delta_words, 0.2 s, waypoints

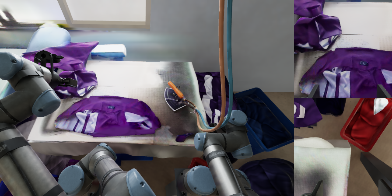R 404 898 304, 0 100 0, 7 0 -100, 84. L -368 568 451, 1 88 48, 100 0 -2, 87. Camera 992, 2 83 56, 100 -2 0

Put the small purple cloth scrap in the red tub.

R left 106 up 5 away 35 ccw 4 close 10
